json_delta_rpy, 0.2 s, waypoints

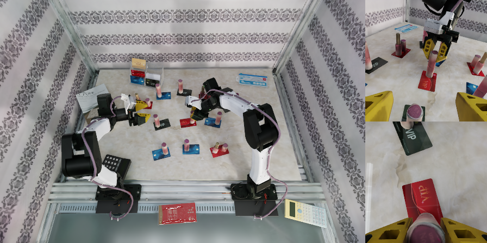R 368 -37 81, 6 64 -77, 100 -9 0, 24. L 331 179 176, 30 -94 -17, -94 -32 13, 57. Camera -174 0 957, 50 1 -87, 0 -100 -2

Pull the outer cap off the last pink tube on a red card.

{"right": {"position": {"x": -2.2, "y": -1.9, "z": 12.8}, "grip": 0.00}, "left": {"position": {"x": -75.9, "y": -42.3, "z": 50.9}, "rotation": {"roll": -6.1, "pitch": -10.4, "yaw": -8.3}, "grip": 0.62}}
